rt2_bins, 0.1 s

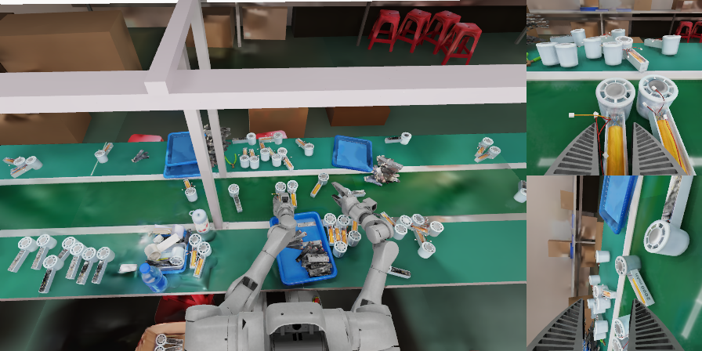R 663 -301 153, 88 29 -38, -36 -12 -93, 64. L 715 -46 21, 85 1 -53, 1 -100 0, 47. Camera -121 78 1242, 63 -2 -78, -2 -100 1

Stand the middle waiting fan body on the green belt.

0 128 128 128 128 128 128 116 125 129 136 128 128 128 155
